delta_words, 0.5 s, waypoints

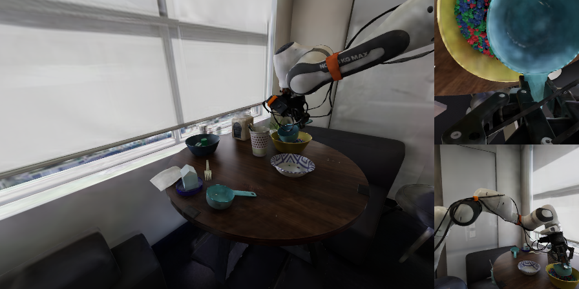R 368 235 739, 39 89 24, -15 -20 97, 21. Camera 354, -3 38 92, 100 7 0

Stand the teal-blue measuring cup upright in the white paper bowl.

R left 26 up 48 near 103 tipnear 8 tipleft 12 close 21
